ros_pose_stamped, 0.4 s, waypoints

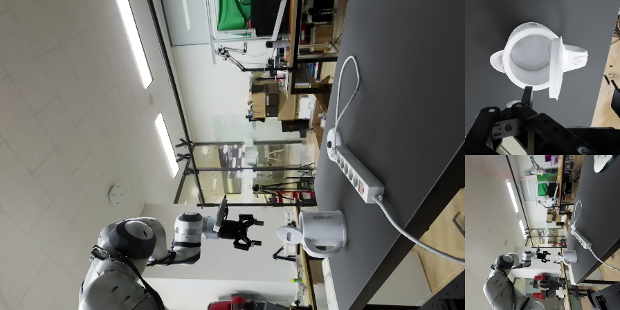R 506 337 304, -11 0 -99, -99 -6 11, 84. Camera -25 -579 300, 73 68 11, 7 9 -99
pose: {position: {x: 0.5065, y: 0.3372, z: 0.3043}, orientation: {x: 0.727, y: -0.685, z: -0.039, w: 0.038}}
gripper: {position: 0.0843}

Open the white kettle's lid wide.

finished: true
